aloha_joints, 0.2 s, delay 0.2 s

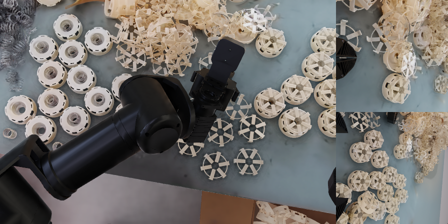R joints 25 -14 -30 -153 -6 72 40, 363 -332 141, 77 23 -60, 26 -96 -3, 94. L joints -38 6 -52 -82 62 45 49, 548 -83 18, 67 -22 -71, -30 -95 1, 1. Camera 258 1 745, 22 4 -97, 17 -98 0
[-0.661, 0.110, -0.900, -1.436, 1.087, 0.780, 0.852, 0.01, 0.435, -0.246, -0.515, -2.665, -0.108, 1.250, 0.697, 1.00]

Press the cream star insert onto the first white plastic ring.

[-0.686, 0.145, -0.887, -1.515, 1.183, 0.812, 0.920, 0.00, 0.428, -0.260, -0.532, -2.645, -0.228, 1.224, 0.669, 1.00]
